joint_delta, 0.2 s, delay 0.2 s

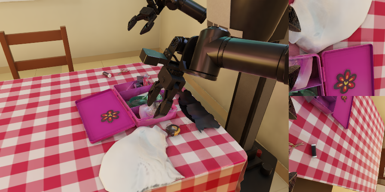R joints 32 -7 -61 -139 -2 43 77, 264 -452 202, 76 28 -58, 35 -94 0, 92. L joints -58 52 -80 -120 123 19 66, 405 91 92, 39 -16 -91, -12 -98 13, 61. Camera 675 650 546, -33 -78 -53, -92 40 0

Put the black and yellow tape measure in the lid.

L479601410388537405502501
